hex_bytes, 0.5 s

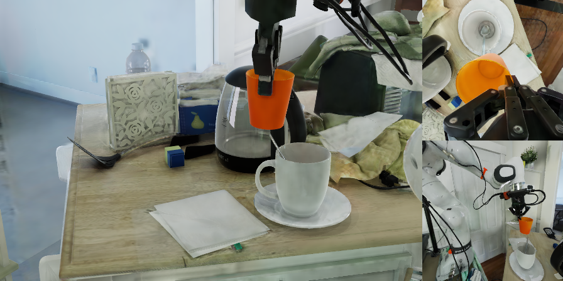R 86 251 836, 1 99 12, -25 11 -96, 4. Camera 498, 0 38 93, 100 0 0

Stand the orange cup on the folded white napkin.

61D9A89518048087F4FF8
